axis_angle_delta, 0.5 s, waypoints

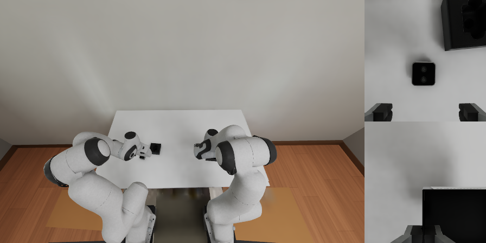R 414 -206 107, -2 0 -100, -9 -100 0, 2. L 402 313 91, -2 -2 -100, -20 -98 2, 68. Camera -104 16 1154, 62 -3 -78, -2 -100 2

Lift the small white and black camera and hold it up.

right position: 0.2 0.2 0.5; rotation: -0.13 -0.91 -0.40 1.4; gripper: 0.1
left position: 0.5 0.1 0.1; rotation: 0.54 -0.69 -0.48 1.8; gripper: 6.9
